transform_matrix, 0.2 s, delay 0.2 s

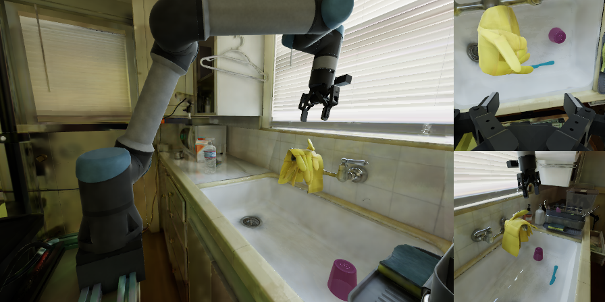R 614 -120 332, -23 -4 -97, -15 -99 8, 85. Camera 70 -549 338, 45 88 -18, 89 -45 1
matrix: 0.961 -0.147 -0.233 0.614 -0.161 -0.986 -0.043 -0.120 -0.223 0.079 -0.972 0.332; gripper: 0.085

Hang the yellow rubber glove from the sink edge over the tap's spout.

matrix: 0.963 -0.147 -0.227 0.611 -0.161 -0.986 -0.046 -0.123 -0.217 0.081 -0.973 0.342
